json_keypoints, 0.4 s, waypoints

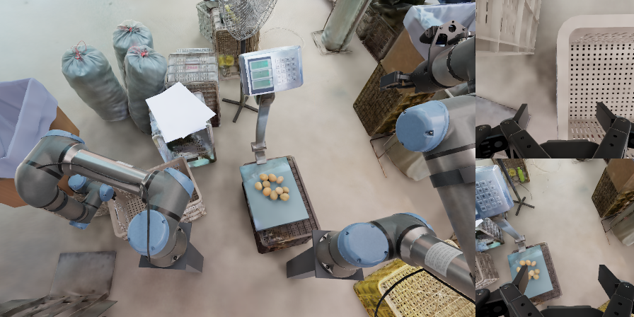R 376 -371 1197, 51 -1 -86, -2 -100 0, 87. L 280 817 312, 0 0 -100, 48 -88 0, 87. Camera -138 46 1708, 47 2 -88, 5 -100 1
{"right": {"points": [315.1, -369.8, 1300.5, 377.3, -317.3, 1197.2, 374.9, -424.7, 1197.1]}, "left": {"points": [279.6, 816.1, 431.7, 305.6, 769.8, 311.6, 254.0, 863.2, 311.9]}}

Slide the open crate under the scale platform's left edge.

{"left": {"points": [278.1, 813.4, 383.5, 292.4, 788.1, 263.4, 264.1, 839.2, 263.5]}}
